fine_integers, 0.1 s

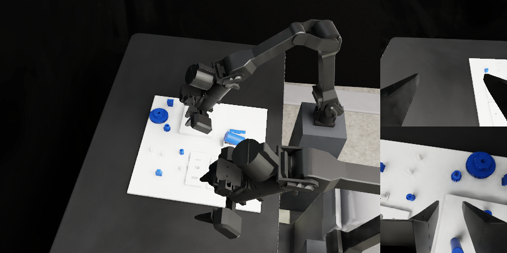R 435 -131 73, 52 11 -84, 14 -99 -4, 31. L 352 249 284, 78 -1 -63, 0 -100 2, 86. Camera 321 694 1096, 8 -61 -79, -99 -13 0
43496,-13056,7337,-29357,-1962,-8442,3087,35160,24917,28404,28199,178,13498,8600

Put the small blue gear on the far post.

47934,-13082,5802,-28778,-2687,-9984,3103,35158,24912,28405,28195,185,13494,8600
